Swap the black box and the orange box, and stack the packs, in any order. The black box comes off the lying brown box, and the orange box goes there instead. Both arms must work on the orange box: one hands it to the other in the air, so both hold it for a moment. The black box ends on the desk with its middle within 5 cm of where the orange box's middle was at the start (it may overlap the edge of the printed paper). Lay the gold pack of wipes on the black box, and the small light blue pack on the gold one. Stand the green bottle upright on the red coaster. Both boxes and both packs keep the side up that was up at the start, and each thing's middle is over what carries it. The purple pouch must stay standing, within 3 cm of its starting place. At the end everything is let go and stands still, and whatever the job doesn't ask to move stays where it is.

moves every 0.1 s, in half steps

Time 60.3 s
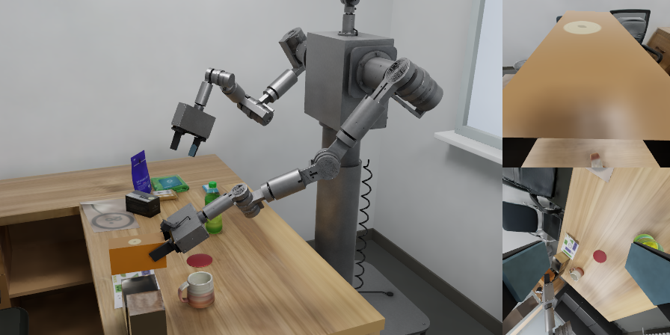C520 R439643689466587465560549563082e496615755 L432674565417550473469500595058e553620590 E500547

L503502492e499498497
hold
hold
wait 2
L500514500
L500526500501500498500
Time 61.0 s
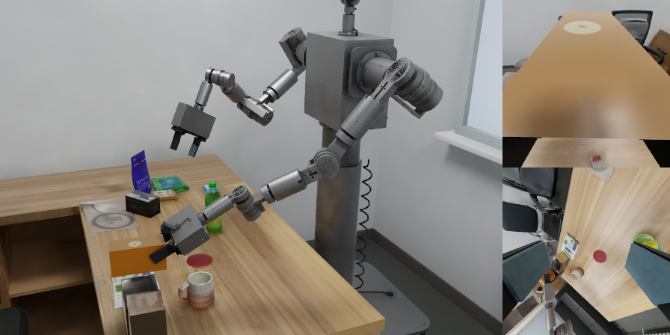C520 R439643689466587465560549563082e496615755 L432674565417549473468499595058e552619590 E500547

L501528498499502496500
L499526497
L499526496499500497500
L500528500
L500526500
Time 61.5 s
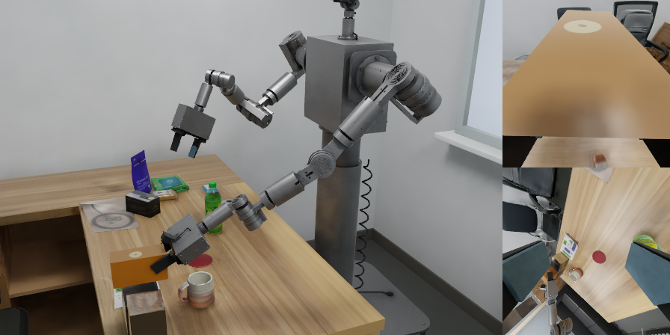C520 R439645689466587465560549564082e495618754 L433683564419552473468500595058e549619588 E500547

L500528500
R500494500 L500530500
R500492500 L500532500499500502500
R500492500 L500530500499500504500
R500492500 L500524500
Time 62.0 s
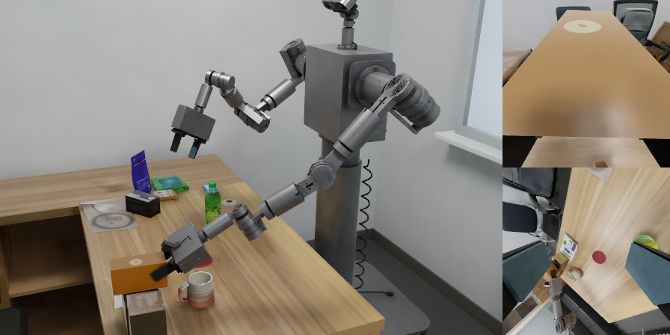C520 R439645689466587465560549563082e493621753 L432688565418551473469499595058e550627588 E500547

R500490500 L500518500
R502488501 L499510497
R502488501 L499504497497502501524
R500492500 L501504498500500500524e492486493
R500496500 L501502498500500500513e491482495
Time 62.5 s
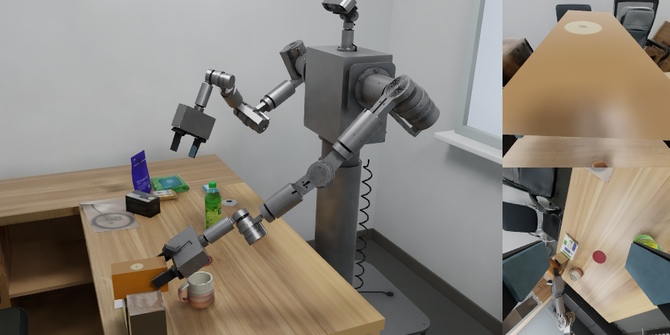C520 R439644689466587465560549563082e492621752 L432692565418550473469499595082e547625586 E500547

R500496500 L498496499
R500496500
hold
L527470513501502498500
L525464507500500500500
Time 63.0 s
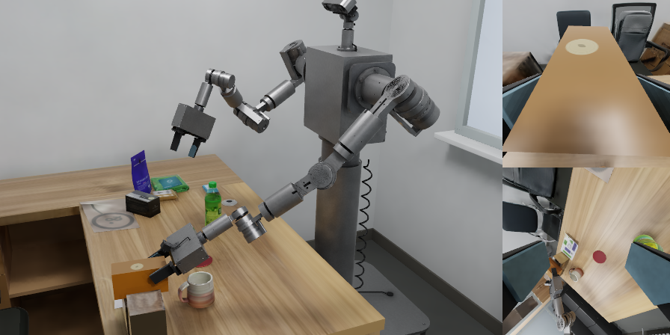C520 R439644689466587465560549563082e492621752 L431687565417548472469501595082e550627585 E500547

L557450513e601594471
L581434523504502493500e608580450
L593428542505506491500e600560443
L594428553505508491500e581536447
L578426539503504497500
